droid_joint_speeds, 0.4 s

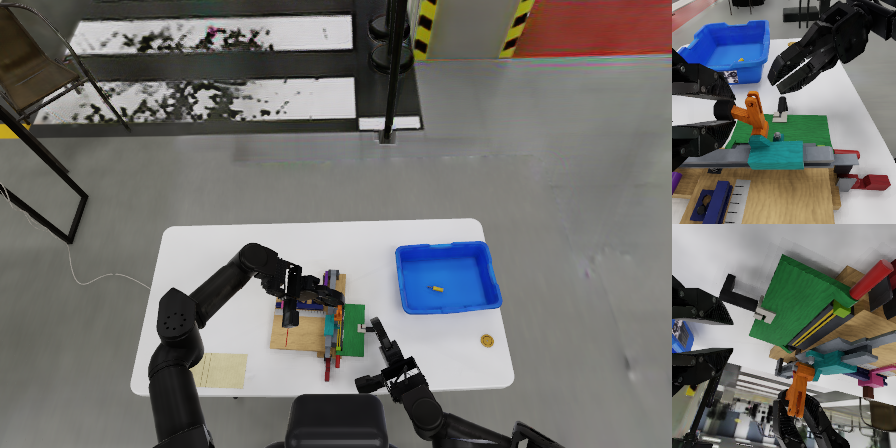R joints -6 -52 61 -123 63 42 17, 405 -122 84, 82 28 -49, 41 29 86, 27. L joints -77 28 -91 -59 -38 -55 -13, 463 -7 129, -5 -70 -71, 2 71 -70, 24. Camera 55 -30 1339, 49 2 -87, 1 -100 -2

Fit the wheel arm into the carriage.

[0.00, 0.00, 0.00, 0.00, 0.00, 0.00, 0.00, 0.74, 0.23, 0.57, 0.14, -1.21, -0.54, 0.85, -0.06, 1.00]
